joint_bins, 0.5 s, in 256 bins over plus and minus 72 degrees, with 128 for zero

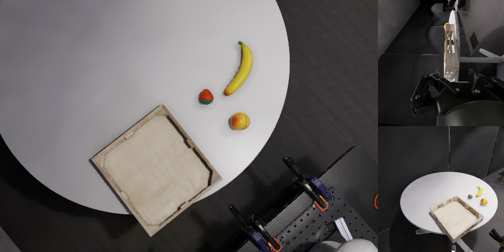R joints 77 81 -3 -74 -59 79 67, 365 372 30, 68 -73 1, 0 -1 -100, 84. Camera 458 139 1480, 8 -7 -99, -65 -76 0

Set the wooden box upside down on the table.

128 129 128 129 128 128 128 255
